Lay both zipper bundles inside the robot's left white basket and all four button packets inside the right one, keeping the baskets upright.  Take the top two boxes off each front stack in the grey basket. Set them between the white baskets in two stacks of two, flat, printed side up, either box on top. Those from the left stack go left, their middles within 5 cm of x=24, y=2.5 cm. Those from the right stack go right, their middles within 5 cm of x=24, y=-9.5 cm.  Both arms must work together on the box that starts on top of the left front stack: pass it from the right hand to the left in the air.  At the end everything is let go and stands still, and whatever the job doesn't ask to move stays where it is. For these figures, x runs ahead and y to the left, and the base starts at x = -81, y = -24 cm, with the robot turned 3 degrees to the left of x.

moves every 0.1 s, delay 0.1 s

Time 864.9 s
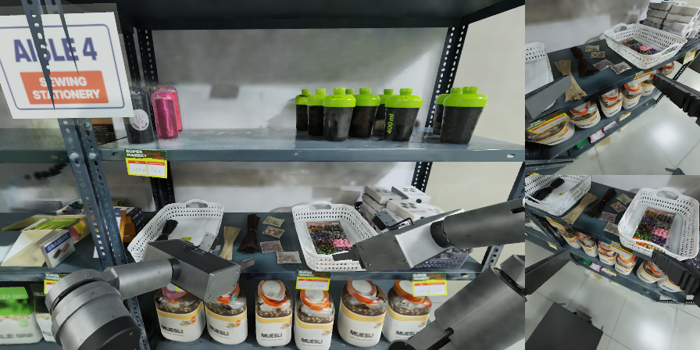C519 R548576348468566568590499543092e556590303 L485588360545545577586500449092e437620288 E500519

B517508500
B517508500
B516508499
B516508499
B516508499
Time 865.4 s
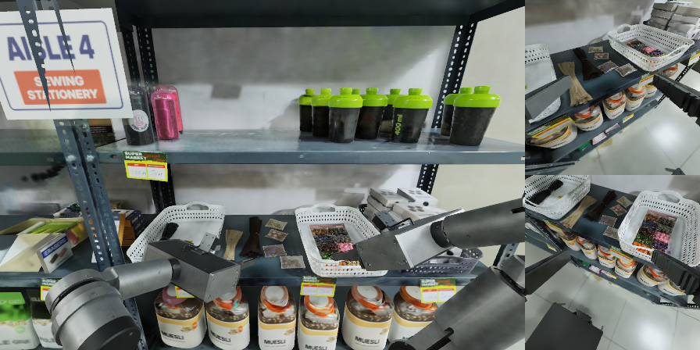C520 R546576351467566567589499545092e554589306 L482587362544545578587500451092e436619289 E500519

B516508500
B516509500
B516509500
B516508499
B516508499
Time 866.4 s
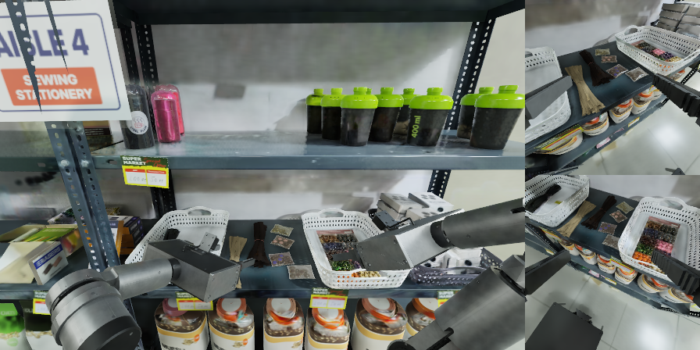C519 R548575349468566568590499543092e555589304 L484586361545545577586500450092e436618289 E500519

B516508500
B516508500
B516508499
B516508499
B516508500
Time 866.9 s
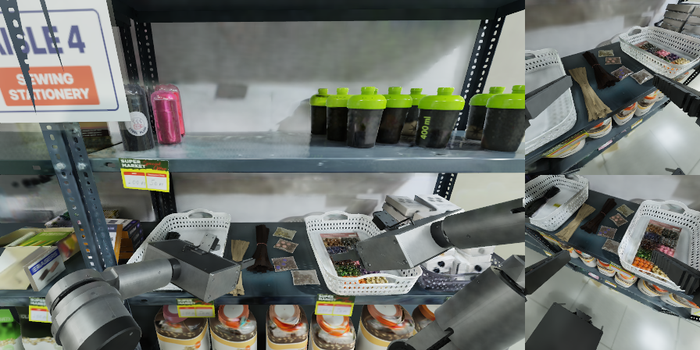C520 R547577349467566567590499544092e556591304 L484589360544545577587500450092e437621288 E500519

B516508500
B516508499
B516508500
B516508500
B516508500
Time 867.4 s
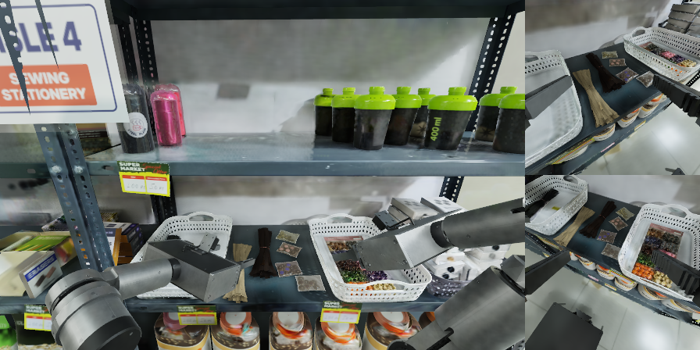C519 R547574352467566567590499544092e555588307 L484586364544545577587500450092e436618291 E500519

B516508500
B516508499
B516508499
B517508499
B517508499
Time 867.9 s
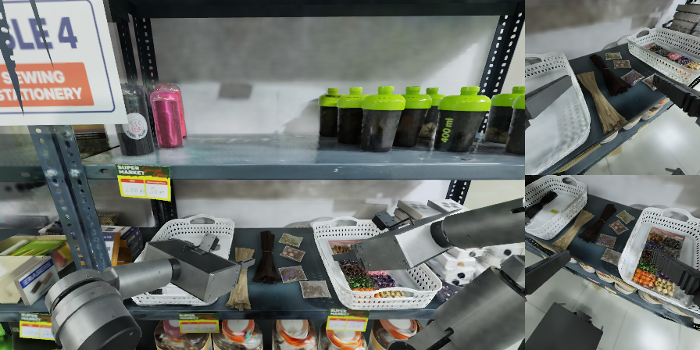C519 R545575346468566568590499543092e552589301 L481587359545545577586500449092e433619287 E500519

B517508500
B516508500
B516508500
B516508500
B516508499
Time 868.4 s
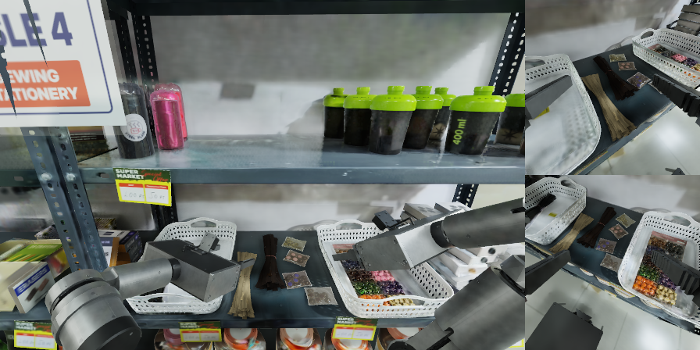C520 R546574347468566568590499543092e553588301 L483585359545545577586500449092e434617287 E500519

B516508499
B516508499
B516508500
B511506500
B507504500
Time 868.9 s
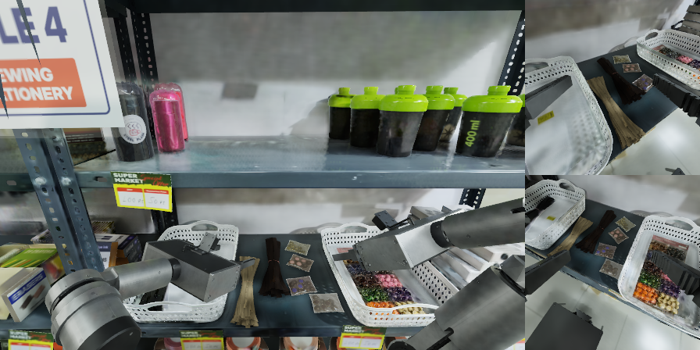C519 R546575351468566568590499543092e554589305 L483587363545545577586500450092e435619291 E500519

hold
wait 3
B503497500
B506493500
B508489500
B509486500
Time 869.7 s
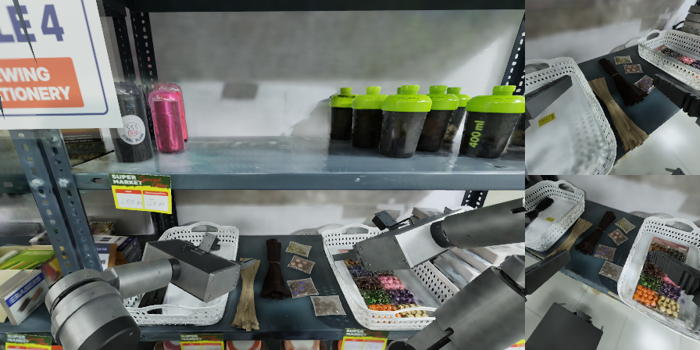C519 R546573347468566567590499544092e554587302 L483585359545545577587500450092e435617287 E500519

B509486500
B509485500
B509486500
B509485500
B509485500
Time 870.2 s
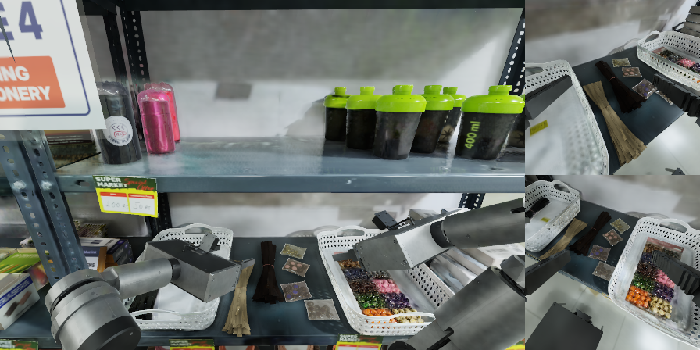C519 R549577349468566567590499544092e556591304 L485589361545545577587500450092e437621289 E500519

B509485500
B507489500
B504494500
hold
hold
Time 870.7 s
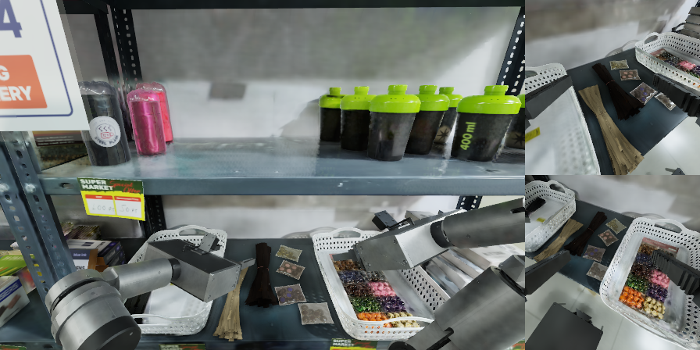C520 R549578348467566567589499545092e557591303 L485589359544545578587500451092e438621287 E500519

hold
L502500502499499500500e501498501
L506503507498498500500e502496502
L510507513497496501500e503495503
L514511518496494501500e505493505
L517514523495493501500e505491506
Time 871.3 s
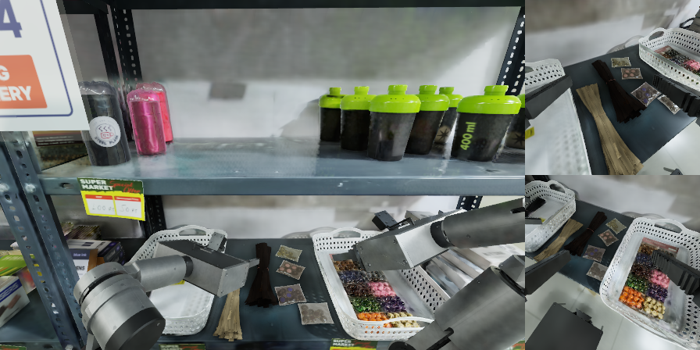C520 R548578348467566567589499545092e557591303 L488593364540549578589499455092e439620288 E500519

L518518526495492502500e506489507
L517521527495491502500e507489507
L516523528495490502500e507488507
L514525527496490502500e507487507
L511525525496491502500e506488507
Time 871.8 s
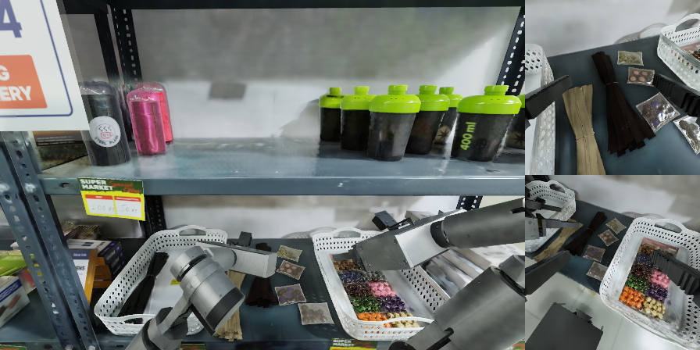C520 R548578348467566567589499545092e557591303 L497605378524558578596498472092e443614292 E500519

L508524523496492502500e507488506
L506522520498492502500e506489505
L503518515498493502500e504491504
L501513511499496501500e503493503
L501507506500498500500e501497501
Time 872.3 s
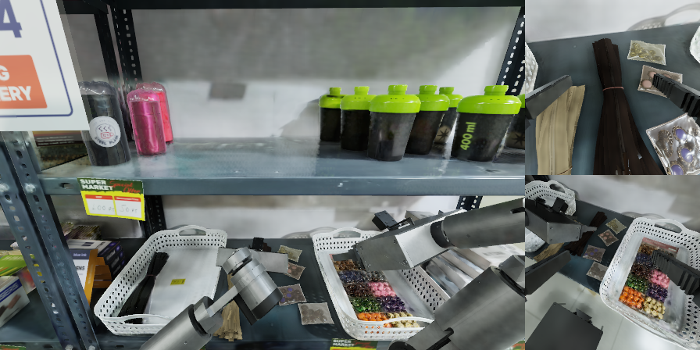C520 R548578348467566567589499545092e557591303 L501617389511563577599500486092e446608295 E500519

L500503502e501498501
hold
hold
hold
hold
L500501501499500500461
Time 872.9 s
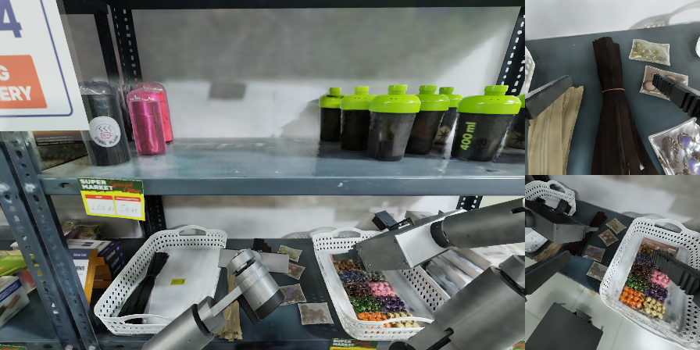C520 R548578348467566567589499545092e557591303 L500619390510563577599500487092e446608295 E500519

L501502502499499500461
L501502503500499500472
L500502503500500500485
L500502502499500500495e495496506
L500502502e495495507
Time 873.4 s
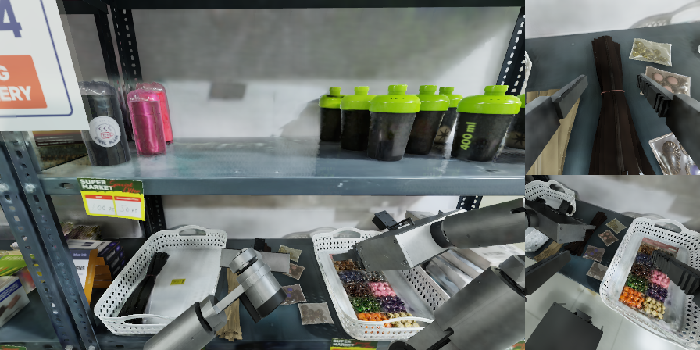C520 R548578348467566567589499545092e557591303 L501620391510564576599499488056e446607296 E500519

L500502502
L500502502
L500502502499499500500
L500502502
L501502502
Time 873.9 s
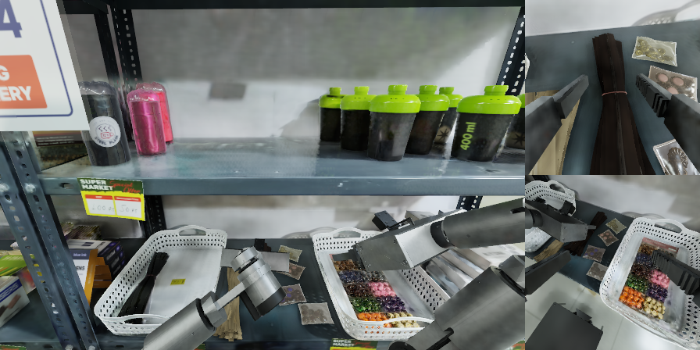C520 R548578348467566567589499545092e557591303 L501621392508565576599500489055e445606297 E500519

L501502502e497495505
L500503502499500500500e496494506
L499502503
L500501502
L501502502499499500500
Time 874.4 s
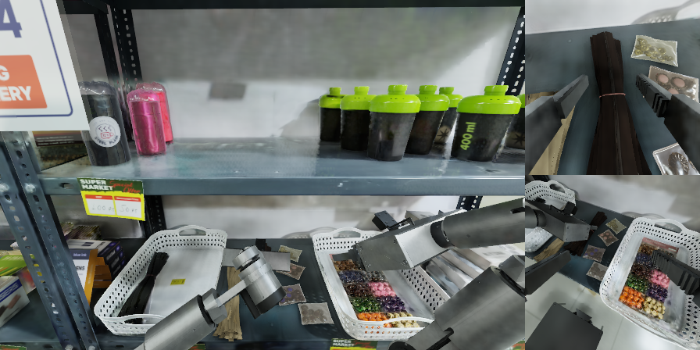C520 R548578348467566567589499545092e557591303 L501622393509565575599500489054e444604299 E500519

L501503502
L500502502
L500502503
L500502502499500500500
L500502501
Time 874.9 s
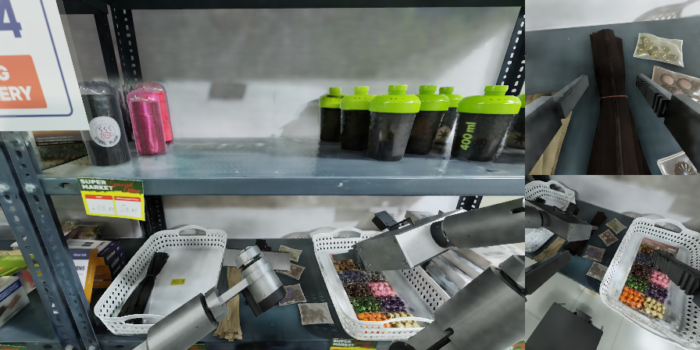C520 R548578348467566567589499545092e557591303 L501624394508566574600500490054e444604299 E500519

L501503502
L501503502
L500503501e498496504
L500502501499499501500e498495504
L500502501
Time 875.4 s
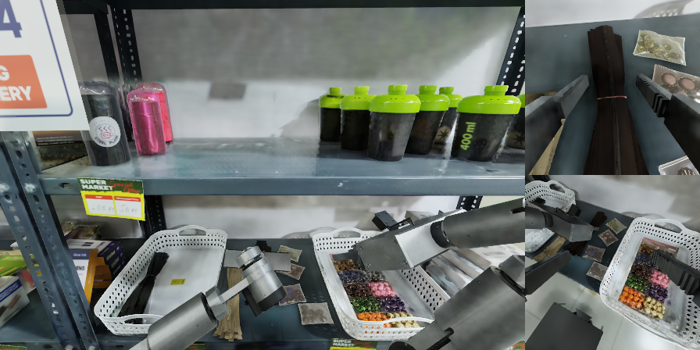C520 R548578348467566567589499545092e557591303 L501626395507567574600500490054e444603300 E500519

L501502501
L500504501
L500504500
L500503500
L500503500
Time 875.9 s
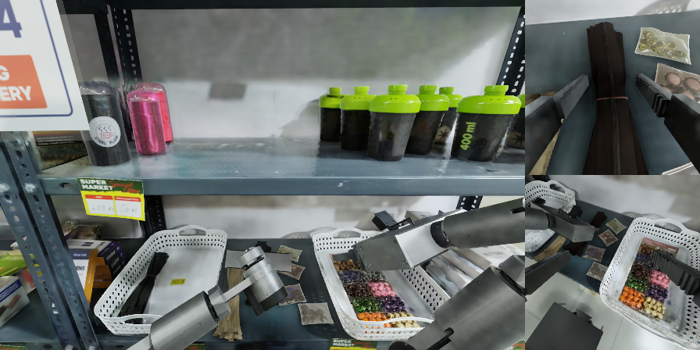C520 R548578348467566567589499545092e557591303 L502627396507567574600500491054e444602300 E500519

L500503501
L500503501
L500503500
L500503500
L500503500
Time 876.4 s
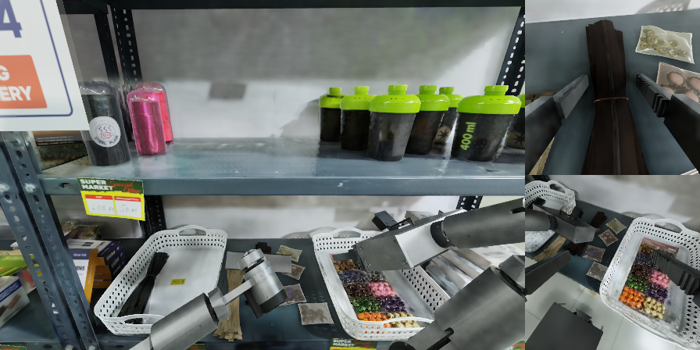C520 R548578348467566567589499545092e557591303 L502628396507567574600500491054e444603300 E500519

L500500500
L500500500
L500501499
L499499499
hold
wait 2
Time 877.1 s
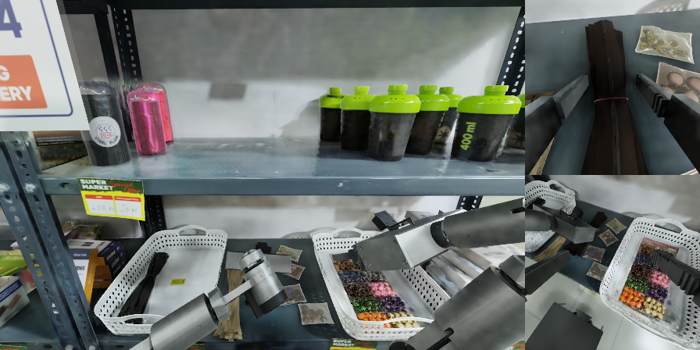C520 R548578348467566567589499545092e557591303 L502628396507567574600500491054e444603300 E500519

L500500499500500500460
L500500500500500500460
L500500500500500500460
L500500500500500500462
L500500500500500500462
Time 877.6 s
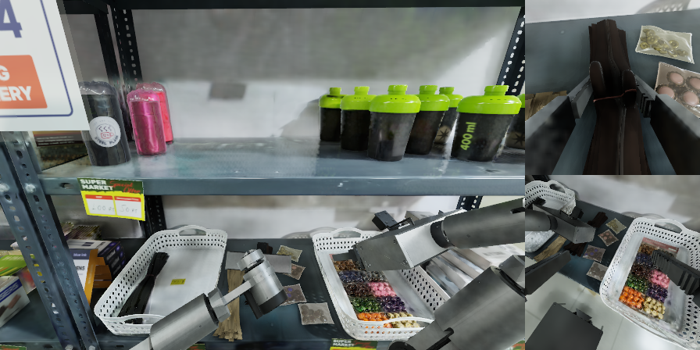C520 R548578348467566567589499545092e557591303 L502628396507567574600500491038e444603300 E500519

L500500500500500500462
L500478494507501499490
L500454487513502498490
L499455476510504498490
L499460468506506499490
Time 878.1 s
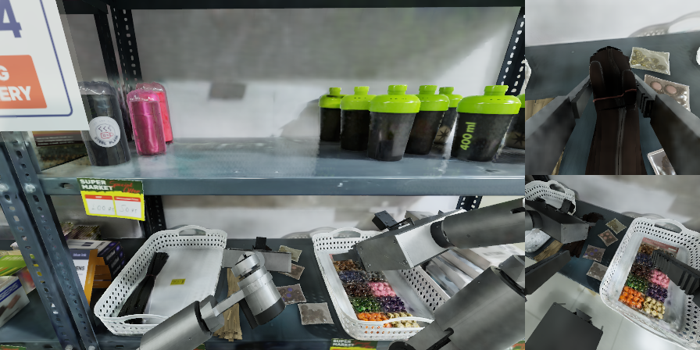C520 R548578348467566567589499545092e557591303 L502616391510558581599499488038e442607299 E500519

L495461467508506499490e499517487
L493459468510505498490e500520484
L489461469513504496490
L486460472516504496490
L485462473516504496490e490522483
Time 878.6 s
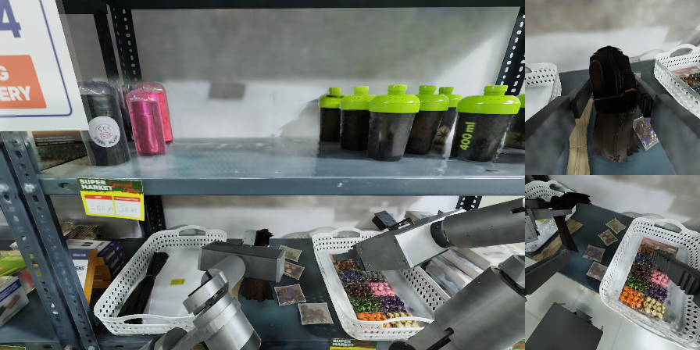C520 R548578348467566567589499545092e557591303 L498593374521540589597499478038e438615293 E500519

L485461474517503496490e493524478
L485462473517503495490
L485461473517504495490
L491479486509502498490e513519466
L498498497e509505486
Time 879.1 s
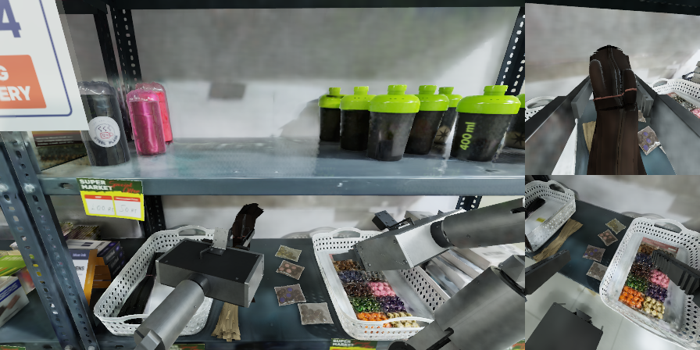C520 R548578348467566567589499545092e557591303 L490573360528510595596500471038e435627281 E500519

hold
hold
hold
hold
hold
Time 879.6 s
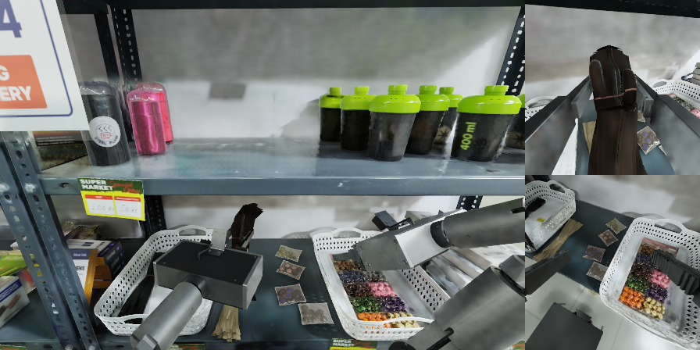C520 R548578348467566567589499545092e557591303 L490573360529509595596500471038e437628278 E500519

hold
L488499500501498500490e495502499
L458500500502492500490e483508497
L427501499503487500490e471513494
L413501495503486499490e464514492
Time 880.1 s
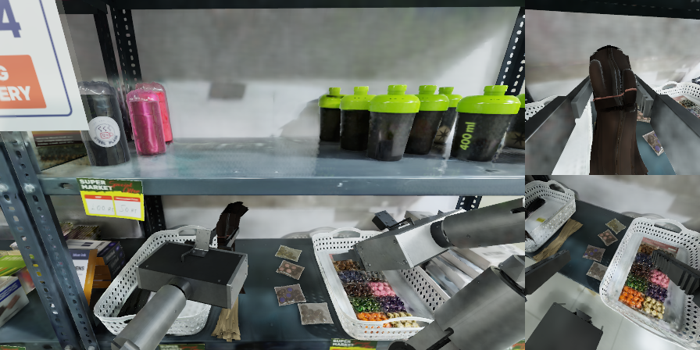C520 R549578348467566567590499545092e557591303 L478572360521506598598500479038e433630277 E500519

L420501492502487499490e466511492
L447501494501491500490e478506495
L480500498500496500490e492502498
L497500500
hold
